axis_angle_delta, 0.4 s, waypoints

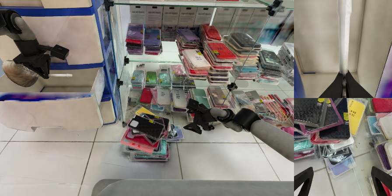R 489 -141 160, 34 60 -73, 93 -32 17, 84. L 498 425 396, -2 0 -100, -100 -4 2, 3. Base. Camera 67 58 713, 72 -1 -70, 1 -100 2

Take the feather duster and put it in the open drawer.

right position: -0.4 -3.8 -4.7; rotation: 0.17 0.96 -0.22 3.8; gripper: 8.5
left position: 0.0 0.0 -0.1; gripper: 0.0
base: 0.0 0.0 0.0
